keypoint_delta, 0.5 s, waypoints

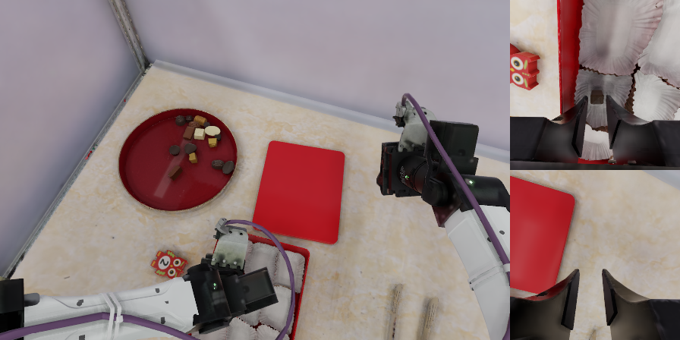R 277 614 301, -5 76 65, 100 0 8, 32. L -77 724 94, -5 90 44, 98 12 -14, 25. Camera 750, 0 89 46, 100 0 0

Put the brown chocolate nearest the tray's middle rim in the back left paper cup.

R500500500496500500505500500 L492412518509501496501501500
